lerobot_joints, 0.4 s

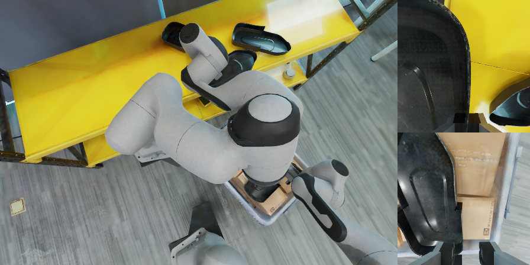R joints -33 69 38 -108 -65 126 76, 476 -180 -68, -31 -16 -94, 33 -94 5, 23. L joints -59 63 75 -158 -117 122 -39, 300 481 131, 32 11 -94, -22 97 4, 2. Camera 70 33 906, 9 21 -97, 92 -38 0
{"right_j1.pos": -32.6, "right_j2.pos": 69.3, "right_j3.pos": 38.5, "right_j4.pos": -107.9, "right_j5.pos": -65.4, "right_j6.pos": 125.5, "right_j7.pos": 75.9, "right_grip.pos": 29, "left_j1.pos": -59.3, "left_j2.pos": 63.0, "left_j3.pos": 74.7, "left_j4.pos": -158.5, "left_j5.pos": -116.7, "left_j6.pos": 122.4, "left_j7.pos": -38.5, "left_grip.pos": 3}

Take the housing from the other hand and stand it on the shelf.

{"right_j1.pos": -32.8, "right_j2.pos": 69.8, "right_j3.pos": 39.3, "right_j4.pos": -107.4, "right_j5.pos": -66.1, "right_j6.pos": 124.9, "right_j7.pos": 76.5, "right_grip.pos": 33, "left_j1.pos": -42.2, "left_j2.pos": 65.5, "left_j3.pos": 77.0, "left_j4.pos": -160.6, "left_j5.pos": -115.4, "left_j6.pos": 116.5, "left_j7.pos": -32.9, "left_grip.pos": 0}
